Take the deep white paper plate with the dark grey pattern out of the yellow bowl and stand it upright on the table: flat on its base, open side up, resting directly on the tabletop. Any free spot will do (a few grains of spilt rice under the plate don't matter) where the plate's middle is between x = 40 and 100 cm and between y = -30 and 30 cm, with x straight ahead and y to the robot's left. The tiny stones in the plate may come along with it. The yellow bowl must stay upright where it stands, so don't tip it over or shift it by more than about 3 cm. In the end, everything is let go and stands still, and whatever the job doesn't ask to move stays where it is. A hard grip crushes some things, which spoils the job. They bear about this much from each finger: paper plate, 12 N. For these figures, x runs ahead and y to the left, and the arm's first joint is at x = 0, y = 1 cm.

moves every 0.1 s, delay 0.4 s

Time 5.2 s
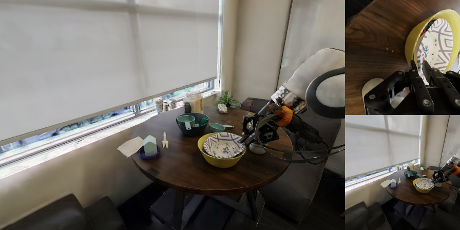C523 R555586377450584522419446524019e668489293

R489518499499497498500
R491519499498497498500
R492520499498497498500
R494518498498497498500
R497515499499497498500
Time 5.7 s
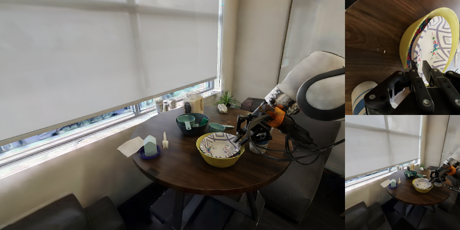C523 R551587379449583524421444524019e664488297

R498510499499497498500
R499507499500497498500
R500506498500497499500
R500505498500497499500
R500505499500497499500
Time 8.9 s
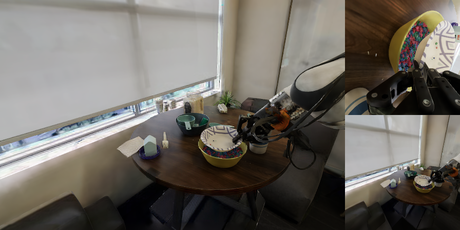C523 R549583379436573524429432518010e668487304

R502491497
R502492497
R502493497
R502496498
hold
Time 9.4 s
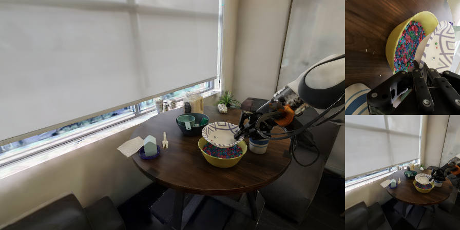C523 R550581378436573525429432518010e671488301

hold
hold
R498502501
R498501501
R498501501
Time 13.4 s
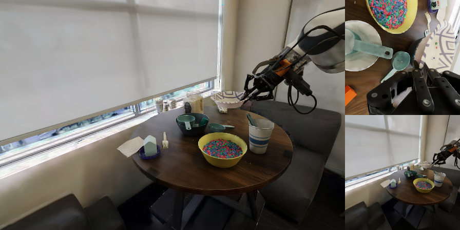C523 R566557409437574523431433529010e671488299

R525503541497499498500
R525505542498498498500
R525507541497498498500
R524512541498498498500
R522516540
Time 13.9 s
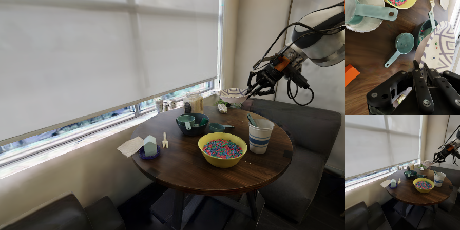C523 R575557424438575521431435532010e668487306

R520518539
R518524536
R516528534499497501500
R515531532499497501500
R512535528
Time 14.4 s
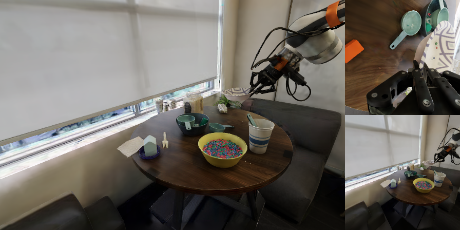C523 R585562439440578521430437533010e663488316

R511538526
R509537522
R507539519
R506539517
R504532513
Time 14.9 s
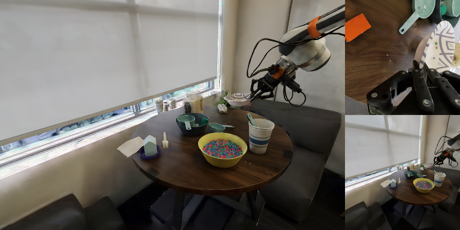C523 R591574450441578520429438533010e657490326

R503528511
R503523509
R502520508
R502514507
R502512507
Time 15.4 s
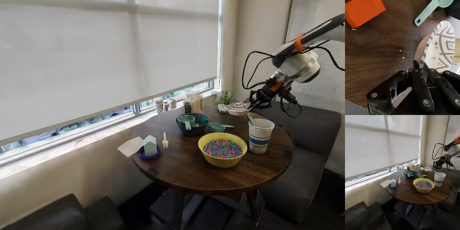C523 R594589454440578517429438533010e652493335

R502510506
R502509506
R502509505
R502507505
R501507504
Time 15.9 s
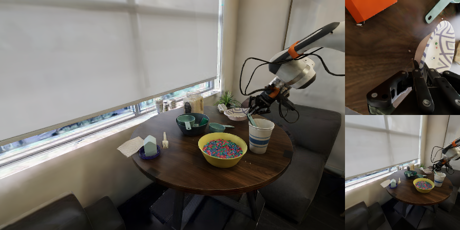C523 R594596455440578517429438533010e650494339

R501507504
R501505504
R501503504
R501501504
R501499503
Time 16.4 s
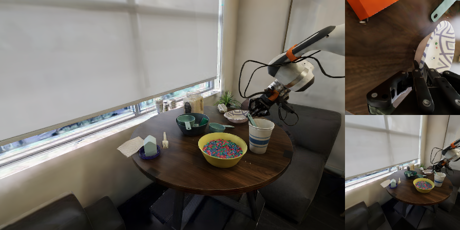C523 R594599456440578517429438533010e649495340

R501499503
hold
hold
hold
hold
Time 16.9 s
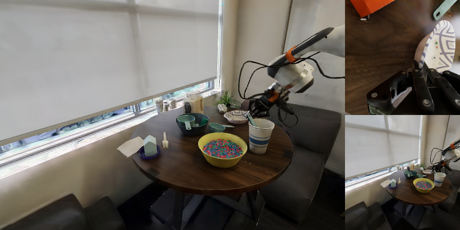C523 R594600456440578518429437532010e648496341

hold
R503496498500500500540
R507492497500500500540
R514482495500500500540
R521473492500500500540
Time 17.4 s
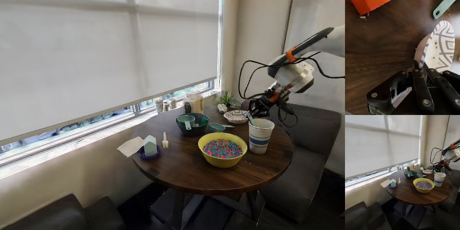C523 R594600457439577518429437532010e649496341

R528458487500500500540
R533448482499499500540
R532436477497499501540
R529429474496500501532
R520447475495500501523
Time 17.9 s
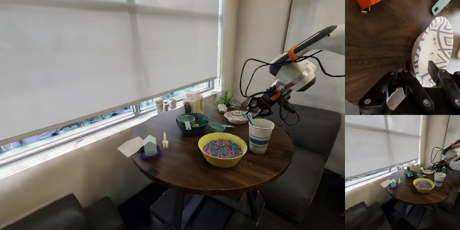C523 R598596459440577521429436531048e651494339

R511468478495500500514
R505489481495500500505
R503503484494500499500
R503507485494500499500
R503506486494500499500
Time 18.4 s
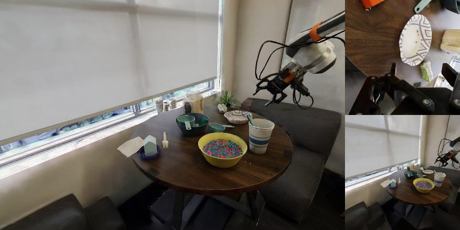C523 R607573457438576522430435529089e658490330

R503502489496500499500
R502499492
R501497495
R500497496
R500497497
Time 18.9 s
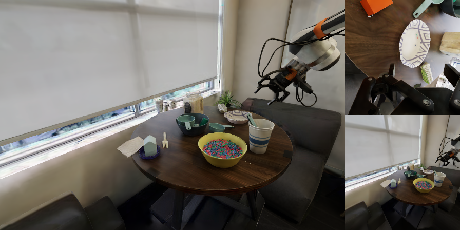C523 R608575454439577519429437531088e659490328

R500499498
R500500500
hold
hold
hold
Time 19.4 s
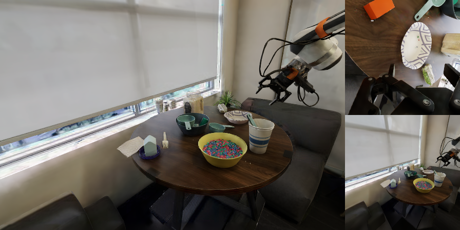C523 R608574452439577518429437532088e660490327

hold
hold
hold
hold
hold
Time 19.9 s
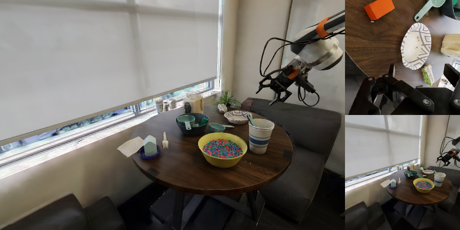C523 R608574452439577518429437532088e660490327

hold
hold
hold
hold
hold
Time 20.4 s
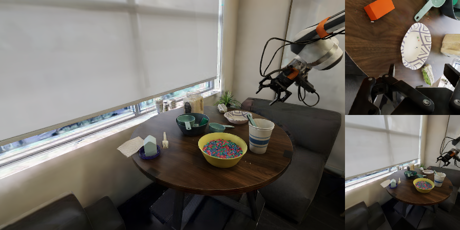C523 R608574452439577518429437532088e660490327

hold
hold
hold
hold
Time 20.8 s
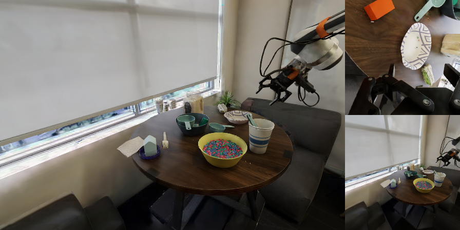C523 R608574452439577518429437532088e660490327

hold
hold
R500499502
R500499502
R500499502
done
